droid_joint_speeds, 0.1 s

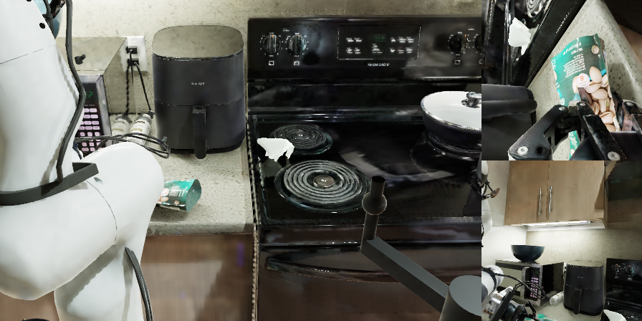R joints 57 21 -33 -150 -84 126 57, 428 -37 59, 42 -79 -44, -49 20 -85, 28. Camera -500 -155 697, 86 -7 -51, -8 -100 0

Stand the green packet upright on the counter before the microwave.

[-0.02, 0.00, 0.03, 0.00, 0.00, -0.01, 0.01, 1.00]
